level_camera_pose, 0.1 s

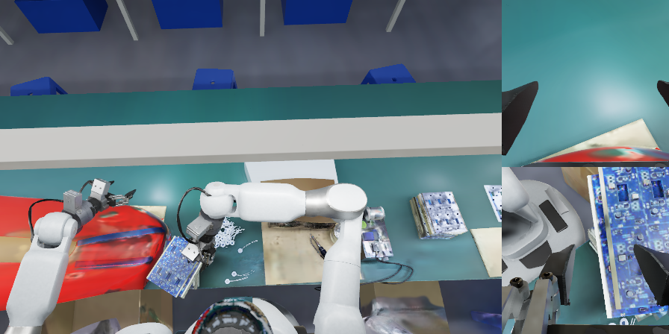R -205 1000 151, -32 81 -48, -82 1 57, 53. L -497 981 440, 30 60 74, 93 -1 -37, 98. Camera 1175, -2 88 47, 100 2 0
R449750288468581452418501557053 L376745360530560574593499463098

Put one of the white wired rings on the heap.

R460753275466585459426502567032
